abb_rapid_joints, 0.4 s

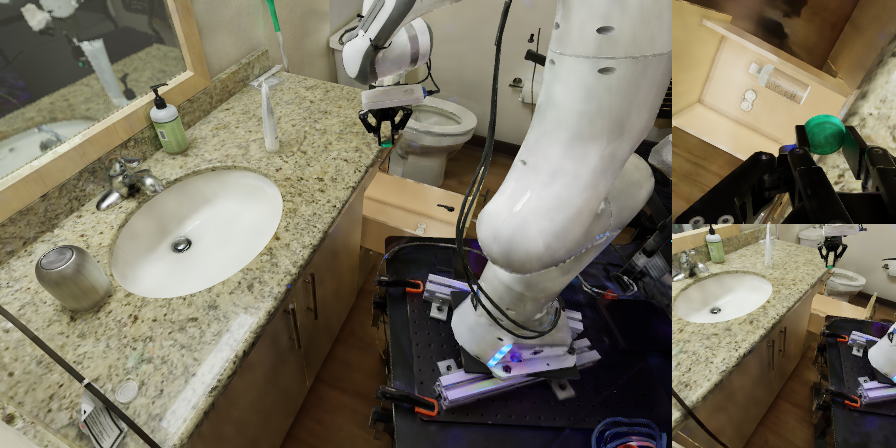R joints -56 13 -11 -129 -5 138 23, 491 189 42, -1 -12 -99, -6 99 -12, 31. Camera -356 276 608, 68 4 -73, 6 -100 0
MoveAbsJ [-56.2,13.2,-10.7,-128.6,-5.3,138.3,22.7], vmax, fine, tool0;
g_MoveTo 31.4;

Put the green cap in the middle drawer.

MoveAbsJ [-67.5,11.5,-15.2,-132.1,-10.0,136.3,39.4], vmax, fine, tool0;
g_MoveTo 0.1;
